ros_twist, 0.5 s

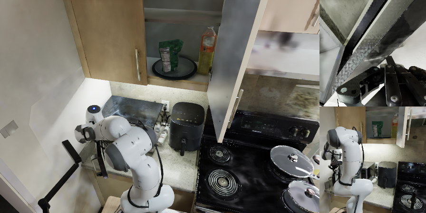R 363 486 263, 16 34 -93, -90 45 1, 0. Camera -416 -141 1236, 77 15 -62, 19 -98 0

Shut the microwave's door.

twist: {linear: {x: 0.054, y: -0.205, z: -0.001}, angular: {x: -0.05, y: 0.02, z: -0.91}}
gripper: {position: 0.000}
